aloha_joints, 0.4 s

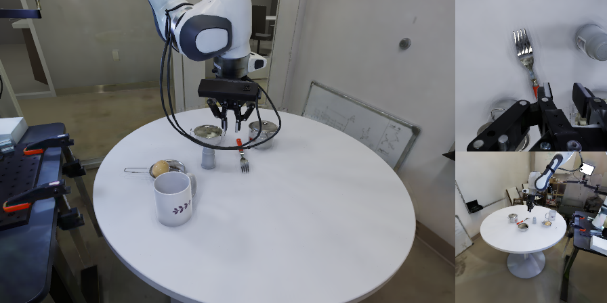R joints -26 38 23 -114 -16 155 -48, 630 -8 126, 11 11 -99, -80 60 -2, 30. Camera 328 -597 455, 38 76 -53, 91 -42 4
[-0.452, 0.657, 0.397, -1.995, -0.279, 2.698, -0.829, 0.34]

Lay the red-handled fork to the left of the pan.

[-0.449, 0.827, 0.445, -1.772, -0.305, 2.582, -1.018, 0.34]
